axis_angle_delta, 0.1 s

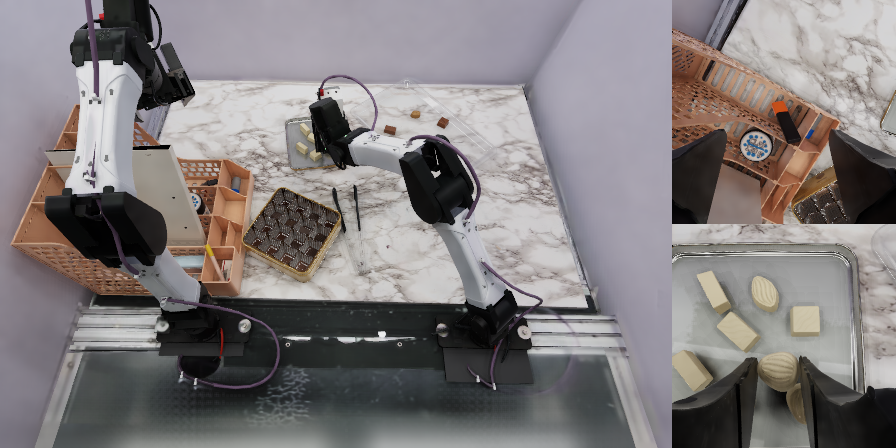R 518 48 39, 82 17 -54, 20 -98 -1, 32. L 373 377 293, 55 33 -77, 52 -86 0, 86. Camera -189 15 839, 48 1 -88, 2 -100 0

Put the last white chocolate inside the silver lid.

right position: 0.7 -0.8 -0.7; rotation: -0.24 -0.29 -0.93 2.3; gripper: 0.0
left position: 0.0 0.0 0.0; rotation: -0.65 0.61 0.45 0.1
